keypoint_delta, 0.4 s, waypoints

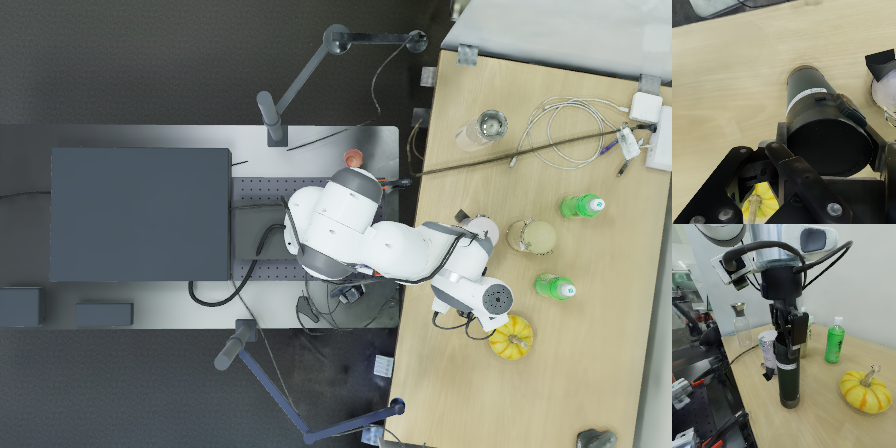R 403 1809 -151, 1 100 -2, 34 1 94, 63. Camera 2013, 3 100 1, 100 -3 0

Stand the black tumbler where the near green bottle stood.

R501435458514500538487499463
